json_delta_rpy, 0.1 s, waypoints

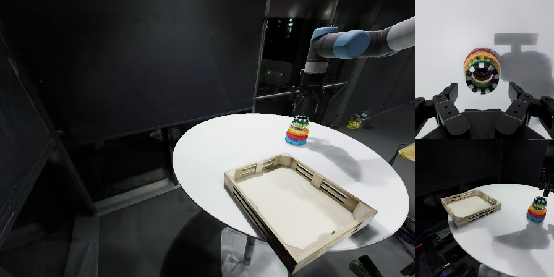R 694 -169 174, -1 0 -100, -82 -57 1, 73. Camera 292 558 430, 76 -43 -49, -50 -87 -2

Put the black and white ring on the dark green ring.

{"arm": {"position": {"x": -1.2, "y": 5.3, "z": 28.4}, "rotation": {"roll": -0.2, "pitch": -0.6, "yaw": 0.0}, "grip": 0.88}}
